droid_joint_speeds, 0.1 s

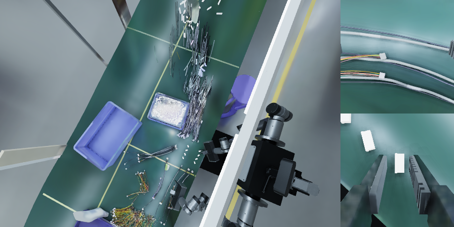R joints 108 -115 -127 -92 -9 96 -2, 264 55 34, 32 27 -91, 64 -76 0, 20. L joints -110 -85 107 -132 -7 134 -23, 392 401 124, 28 2 -96, 2 -100 -1, 92. Camera 573 20 1331, 6 -13 -99, -92 -39 0

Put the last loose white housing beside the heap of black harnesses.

[0.19, -0.01, -0.09, -0.07, 0.13, 0.18, 0.14, 0.79, 0.00, 0.00, 0.00, 0.00, 0.00, 0.00, 0.00, 0.00]
